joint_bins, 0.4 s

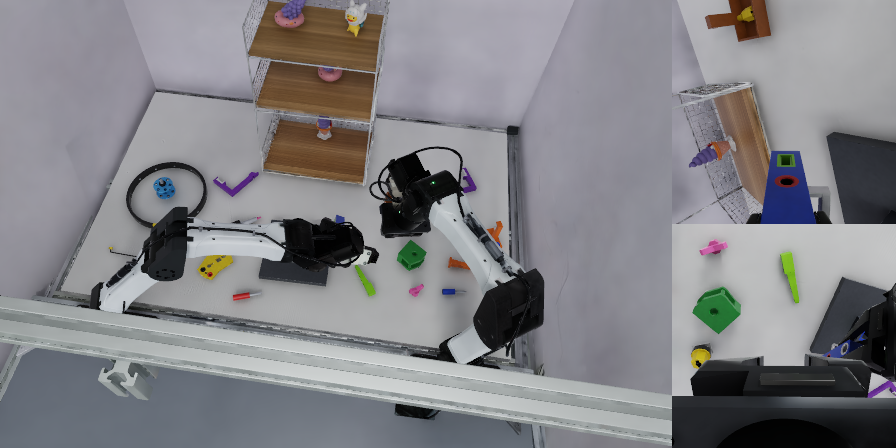R joints 35 80 79 -70 -6 18, 238 -216 212, 21 26 -94, -31 93 19, 36. L joints -74 132 116 -45 -42 44, 263 -96 134, 76 -16 -63, -59 24 -77, 23. Camera -390 -180 1202, 53 7 -84, 15 -99 1

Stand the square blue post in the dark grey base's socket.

120 75 68 160 135 97 96 142 123 136 103 164 122 0
